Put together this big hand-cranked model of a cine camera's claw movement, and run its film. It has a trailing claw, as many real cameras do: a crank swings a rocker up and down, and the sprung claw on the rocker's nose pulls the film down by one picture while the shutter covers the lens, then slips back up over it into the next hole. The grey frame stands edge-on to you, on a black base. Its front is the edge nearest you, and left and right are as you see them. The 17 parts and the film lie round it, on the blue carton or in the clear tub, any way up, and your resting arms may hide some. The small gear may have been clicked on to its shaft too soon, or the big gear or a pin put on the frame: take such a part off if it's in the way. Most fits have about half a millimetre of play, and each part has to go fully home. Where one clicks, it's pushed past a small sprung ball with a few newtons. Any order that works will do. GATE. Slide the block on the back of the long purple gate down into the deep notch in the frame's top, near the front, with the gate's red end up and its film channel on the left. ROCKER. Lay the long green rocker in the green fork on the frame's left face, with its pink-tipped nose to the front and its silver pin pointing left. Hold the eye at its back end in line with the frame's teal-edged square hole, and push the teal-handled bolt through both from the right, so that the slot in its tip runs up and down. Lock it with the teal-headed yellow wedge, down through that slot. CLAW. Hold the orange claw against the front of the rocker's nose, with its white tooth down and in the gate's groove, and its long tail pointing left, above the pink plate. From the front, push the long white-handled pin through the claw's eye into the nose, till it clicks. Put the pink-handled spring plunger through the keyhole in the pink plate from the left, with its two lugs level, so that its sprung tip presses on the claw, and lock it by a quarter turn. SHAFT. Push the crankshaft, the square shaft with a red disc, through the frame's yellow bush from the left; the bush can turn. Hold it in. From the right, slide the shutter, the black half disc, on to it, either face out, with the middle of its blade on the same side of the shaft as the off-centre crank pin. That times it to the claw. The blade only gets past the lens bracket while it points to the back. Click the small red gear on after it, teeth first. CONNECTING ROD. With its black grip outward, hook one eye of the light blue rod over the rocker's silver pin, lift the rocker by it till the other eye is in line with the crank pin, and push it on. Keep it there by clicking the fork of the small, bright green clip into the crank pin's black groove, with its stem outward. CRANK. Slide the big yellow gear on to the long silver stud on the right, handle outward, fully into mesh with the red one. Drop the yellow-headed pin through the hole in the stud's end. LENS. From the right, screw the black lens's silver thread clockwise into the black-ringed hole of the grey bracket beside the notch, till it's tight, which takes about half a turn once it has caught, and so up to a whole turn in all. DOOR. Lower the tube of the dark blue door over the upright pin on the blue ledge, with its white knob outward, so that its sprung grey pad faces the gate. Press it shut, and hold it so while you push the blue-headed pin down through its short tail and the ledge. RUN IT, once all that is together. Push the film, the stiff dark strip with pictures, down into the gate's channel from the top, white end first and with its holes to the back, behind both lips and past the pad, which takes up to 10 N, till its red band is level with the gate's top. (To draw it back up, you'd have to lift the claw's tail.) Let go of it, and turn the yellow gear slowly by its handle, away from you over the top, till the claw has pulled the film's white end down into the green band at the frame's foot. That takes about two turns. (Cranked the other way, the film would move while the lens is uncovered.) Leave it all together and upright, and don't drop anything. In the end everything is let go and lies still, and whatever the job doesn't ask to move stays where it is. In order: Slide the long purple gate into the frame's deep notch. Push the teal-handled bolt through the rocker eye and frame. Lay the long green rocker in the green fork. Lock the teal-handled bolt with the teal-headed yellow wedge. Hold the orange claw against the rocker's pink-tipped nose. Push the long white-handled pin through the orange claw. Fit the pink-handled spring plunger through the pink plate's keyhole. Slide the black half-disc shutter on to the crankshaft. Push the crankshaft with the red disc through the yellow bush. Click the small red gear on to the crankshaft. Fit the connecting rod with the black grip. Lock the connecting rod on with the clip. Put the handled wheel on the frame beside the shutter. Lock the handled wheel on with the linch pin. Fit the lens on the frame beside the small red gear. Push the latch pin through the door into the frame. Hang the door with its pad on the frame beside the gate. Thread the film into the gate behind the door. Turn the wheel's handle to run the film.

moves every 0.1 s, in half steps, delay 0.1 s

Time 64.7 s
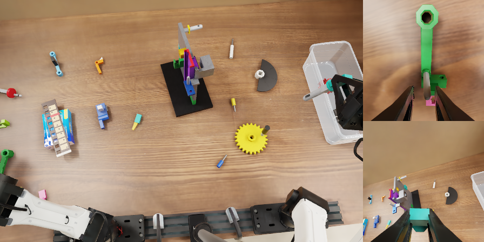C569 R564616315474539589592537511017 L363709291504599514598499481025

R457540486514488493490
R472548491512496493490
R488556503515502491490
R488572505515504489490
